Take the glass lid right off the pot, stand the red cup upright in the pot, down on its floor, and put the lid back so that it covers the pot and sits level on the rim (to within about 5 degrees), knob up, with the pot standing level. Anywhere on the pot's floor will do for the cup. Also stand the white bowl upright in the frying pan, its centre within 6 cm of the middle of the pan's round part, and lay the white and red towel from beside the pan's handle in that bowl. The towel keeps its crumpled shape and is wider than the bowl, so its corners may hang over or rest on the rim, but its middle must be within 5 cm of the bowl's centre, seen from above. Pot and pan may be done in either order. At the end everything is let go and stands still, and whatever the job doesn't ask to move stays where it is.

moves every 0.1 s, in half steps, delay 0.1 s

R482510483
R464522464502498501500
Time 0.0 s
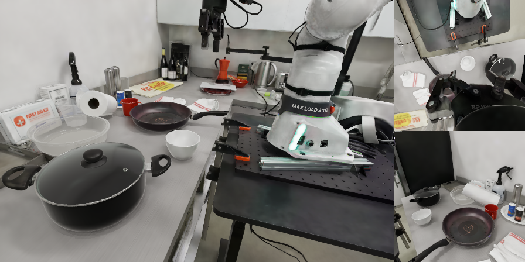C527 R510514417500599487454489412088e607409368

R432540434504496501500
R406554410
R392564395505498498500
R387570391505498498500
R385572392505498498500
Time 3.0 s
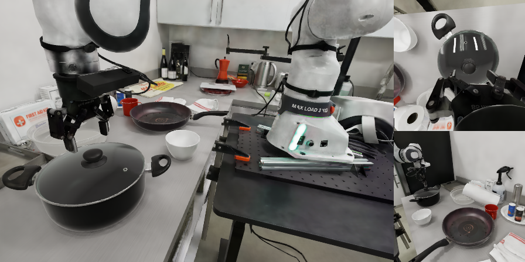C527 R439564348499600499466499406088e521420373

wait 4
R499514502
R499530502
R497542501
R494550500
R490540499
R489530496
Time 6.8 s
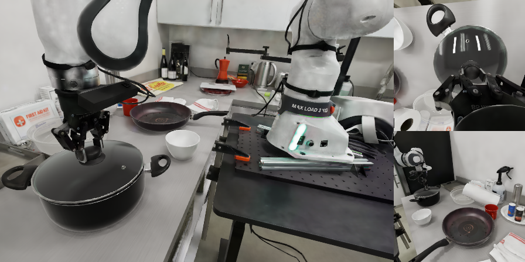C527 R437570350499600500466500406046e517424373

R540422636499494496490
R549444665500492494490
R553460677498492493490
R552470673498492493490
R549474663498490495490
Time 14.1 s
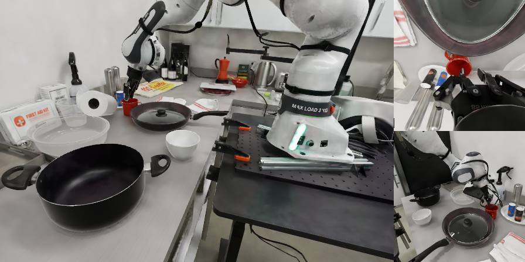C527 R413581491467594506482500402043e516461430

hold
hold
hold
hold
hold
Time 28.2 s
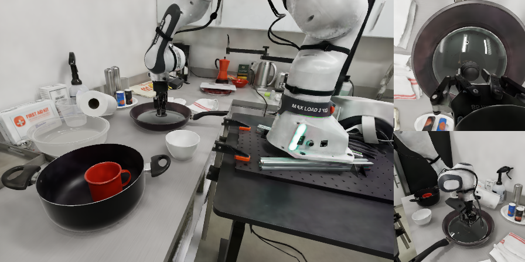C527 R458596482502600499480499402058e520450428

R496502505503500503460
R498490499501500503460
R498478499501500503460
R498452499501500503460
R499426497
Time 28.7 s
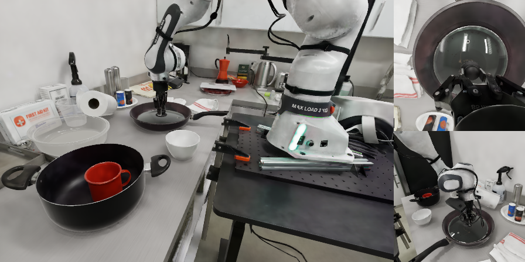C527 R457595483501600500480500402046e520449428

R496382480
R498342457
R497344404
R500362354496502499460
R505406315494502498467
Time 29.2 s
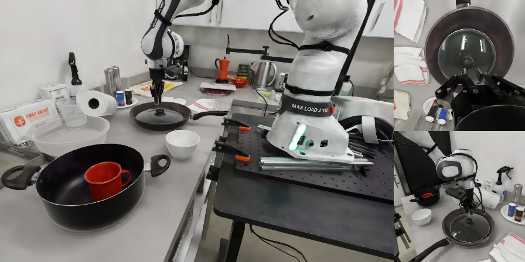C527 R453578481499600502480502402028e523439423

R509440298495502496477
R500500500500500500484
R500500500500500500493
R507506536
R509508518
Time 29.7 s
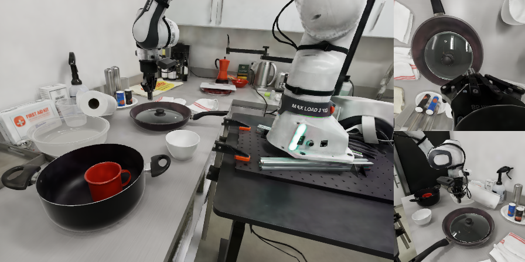C527 R449570463500600501479501402000e524429413

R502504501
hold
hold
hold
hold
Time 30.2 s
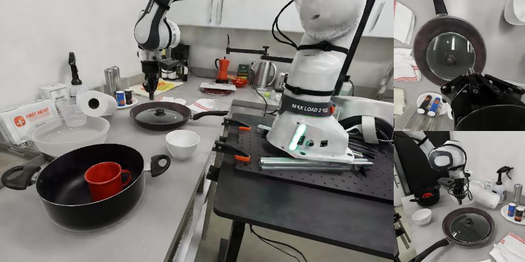C527 R450571465500600501479501402000e524430414

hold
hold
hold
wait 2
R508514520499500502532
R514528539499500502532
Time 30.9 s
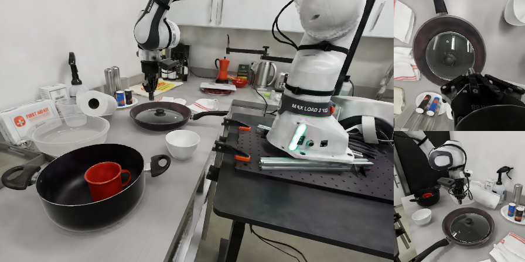C527 R450571465500600501480501402001e524431415

R518546557499500502540
R518558570501500504540
R515566573501500504540
R513568572501500504540
R507562566501500504540
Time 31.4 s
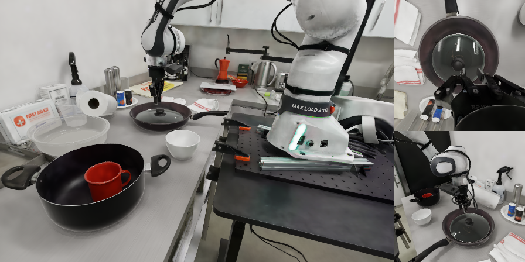C527 R455579475499600501481501402043e524435421

R503556560500500506540
R494538540501500504531
R490522522501500504522
R487510508501500504513
R485504501
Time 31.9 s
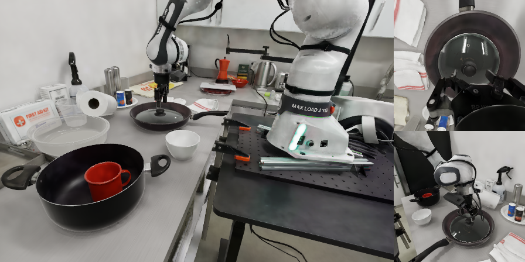C527 R458586484498600501481501402085e524442427

R487502500
R491504501
R494504500
R496504501
hold
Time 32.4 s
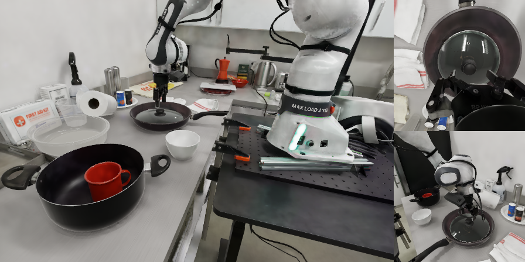C527 R457586484497600501481501402088e523443427

hold
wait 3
R498514499
R497528501
R497540503
R496548505
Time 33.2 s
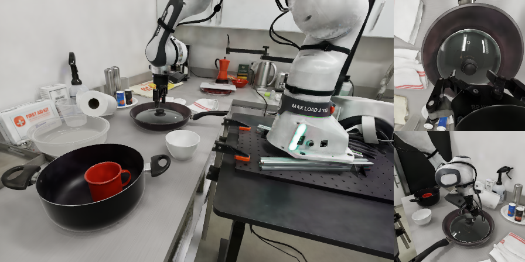C527 R456588484496600501481501402088e523444427

R496538505
R496526505
R496514505500500500493
R498508506500500500493
R499506504500500500495
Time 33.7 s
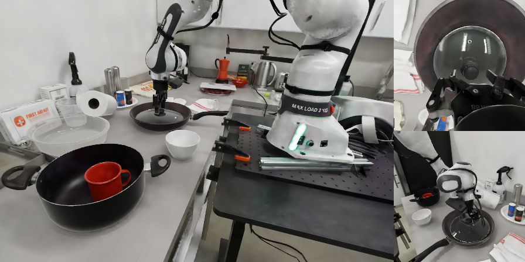C527 R456594484496600501481500402083e521449429

R499506502
R501506503500500500460
R501504503500500500460
R501502503500500500460
R501502503500500500460
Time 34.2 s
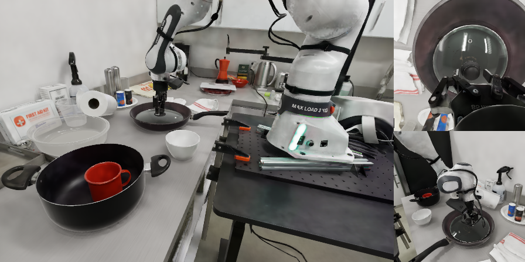C527 R456595484496600501481500402067e521450429

R501500503500500500460
R501500503500500500460
R503488499500500500460
R503476499500500500460
R503448499499500497460
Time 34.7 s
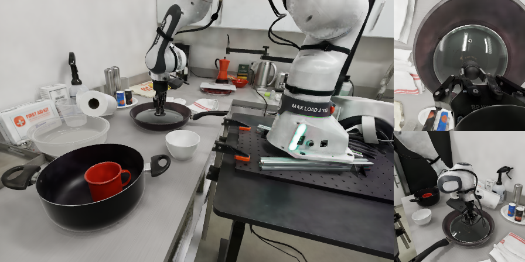C527 R455595485496600501481500402046e521449429

R503420499
R503380486498500495490
R504346470496500492490
R502338427496500492490
R503344387496502492490
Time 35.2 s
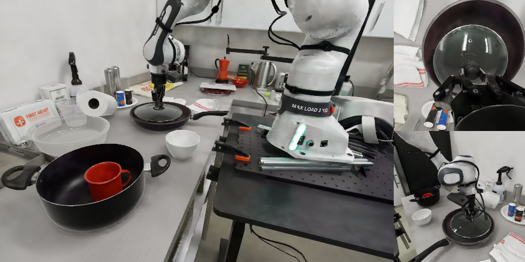C527 R453585485497600501482500402046e522444426

R506378341496504492490
R509410315498506493490
R513434303498506493490
R514446306499508496490
R513448314503508499490
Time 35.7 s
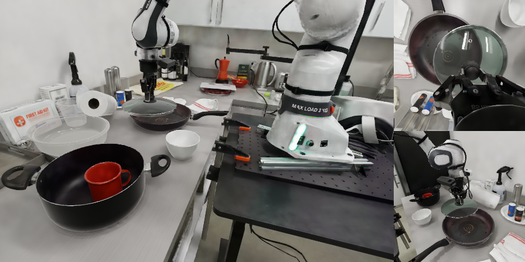C527 R448570458499600498484498401046e524429412

R511448322504508499490
R510446326504508499490
R509444327504508499490
R506444331506508500490
R505446332506508500490
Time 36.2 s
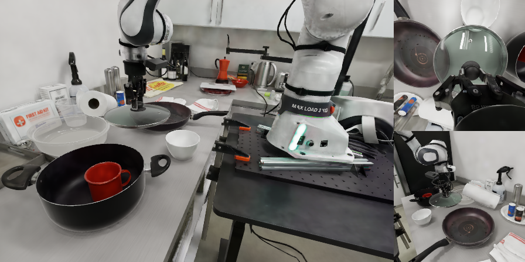C527 R445566422500600497482497402046e525421399

R504448334506506500490
R504448336506506500490
R502450340508506501490
R502450342508506501490
R502454342508506501490
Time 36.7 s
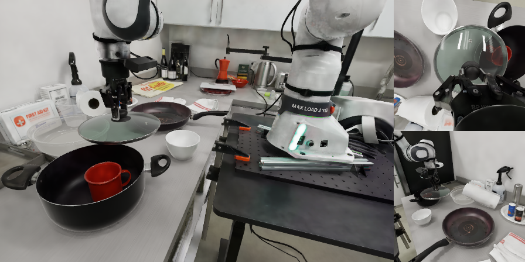C527 R441562388500600496482497402046e526417387

R501456344506506500490
R500468348506506500490
R495478350507506498490
R494500390507506498490
R492524425507506498490
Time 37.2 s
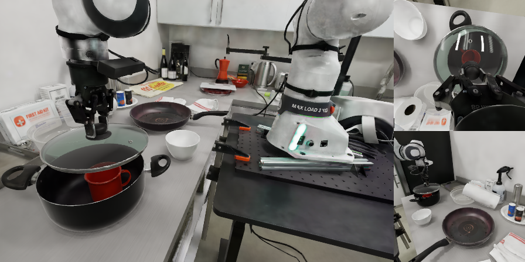C527 R439560355499600496481496402046e525417377

R493524470507506498490
R492514499507506498490
R487500513508506501490
R487488514508506503490
R489482513508504503490
